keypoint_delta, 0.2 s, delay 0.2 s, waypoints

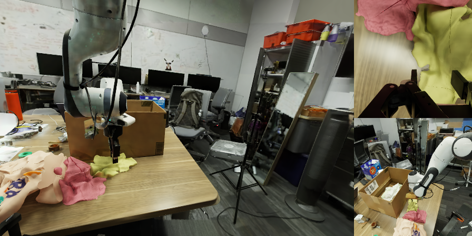R -249 373 579, 0 100 0, -53 0 85, 48. Camera 450, 2 27 96, 100 -9 0

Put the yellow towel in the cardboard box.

R501549502480501534521500467
